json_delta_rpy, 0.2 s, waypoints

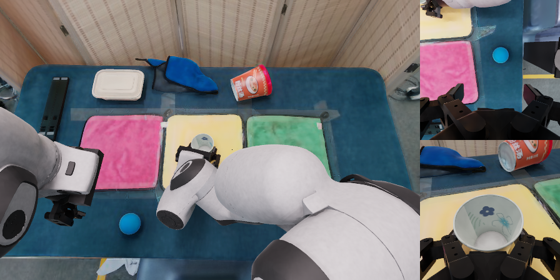R 552 19 42, 80 -16 -58, -20 -98 1, 66. L 330 246 307, 1 1 -100, -100 4 -1, 85. Camera 215 -35 869, 41 4 -91, 5 -100 -2

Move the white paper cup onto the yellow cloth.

{"right": {"position": {"x": -1.0, "y": 1.0, "z": -1.3}, "rotation": {"roll": 0.1, "pitch": -0.1, "yaw": 0.5}, "grip": 0.78}}
